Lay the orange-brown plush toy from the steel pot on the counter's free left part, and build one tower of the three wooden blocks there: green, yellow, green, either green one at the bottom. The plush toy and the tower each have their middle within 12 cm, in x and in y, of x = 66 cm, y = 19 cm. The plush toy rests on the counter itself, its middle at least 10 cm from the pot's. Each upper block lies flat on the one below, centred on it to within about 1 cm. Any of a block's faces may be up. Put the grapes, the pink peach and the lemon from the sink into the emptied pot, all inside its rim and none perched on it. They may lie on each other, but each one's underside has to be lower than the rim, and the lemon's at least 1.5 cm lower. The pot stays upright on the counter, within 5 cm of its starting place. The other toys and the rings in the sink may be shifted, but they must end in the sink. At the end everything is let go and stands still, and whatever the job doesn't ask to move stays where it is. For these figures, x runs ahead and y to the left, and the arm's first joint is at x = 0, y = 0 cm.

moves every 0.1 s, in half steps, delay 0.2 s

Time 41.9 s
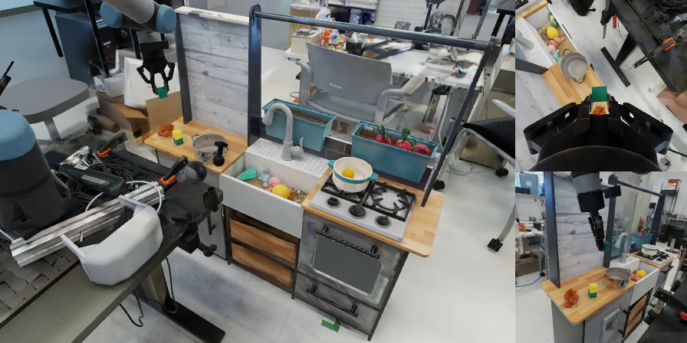C537 R418627536512596474409500458028

R508542514
R525634540
R536718557
R533710545
R517614521
R506532504
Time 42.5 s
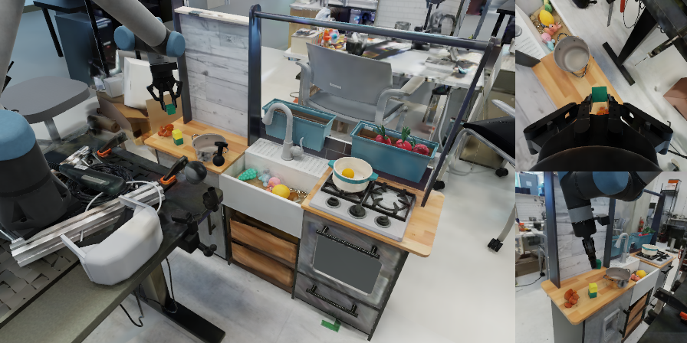C537 R422657543512596474409500458028

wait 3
R502510499
R501518497
R501524497
R500522496
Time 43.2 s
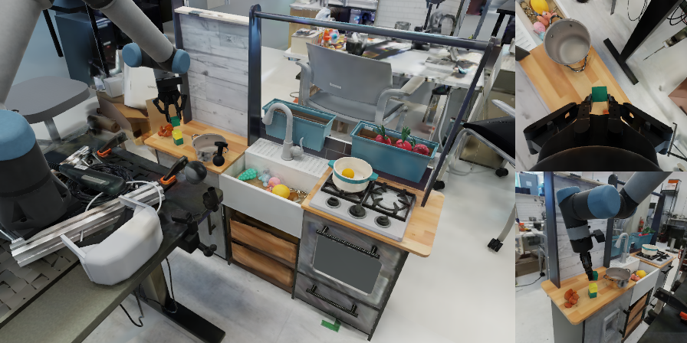C537 R423662544512596474409500458028

R501520497
R501518497
R501514497
R501512497
